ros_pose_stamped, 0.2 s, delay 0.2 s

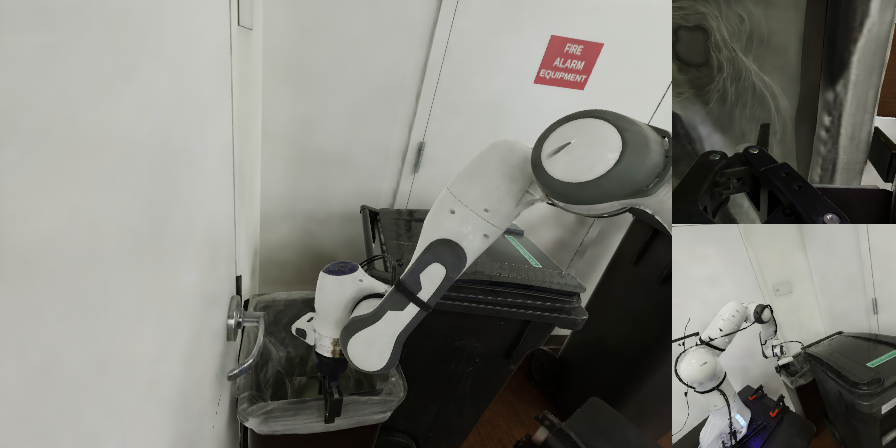R 497 184 -103, -15 5 -99, -92 35 16, 71. Camera 149 480 591, 72 -52 -46, -53 -84 12
pose: {position: {x: 0.4968, y: 0.1835, z: -0.1034}, orientation: {x: 0.567, y: -0.820, z: -0.063, w: 0.046}}
gripper: {position: 0.0710}

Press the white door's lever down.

pose: {position: {x: 0.4989, y: 0.1848, z: -0.0565}, orientation: {x: 0.571, y: -0.818, z: -0.064, w: 0.042}}
gripper: {position: 0.0878}
